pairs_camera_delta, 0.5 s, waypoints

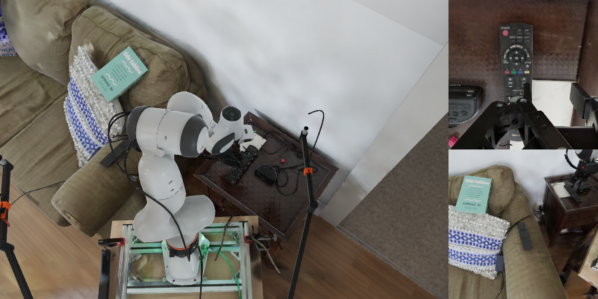R 26 31 1635, 0 46 89, -81 -53 27, 48. Camera 1596, -1 -45 -89

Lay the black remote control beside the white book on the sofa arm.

position x=+55 y=+15 z=+30 rotation rx=-4.0 ry=-2.3 rz=+0.7 grip=+26
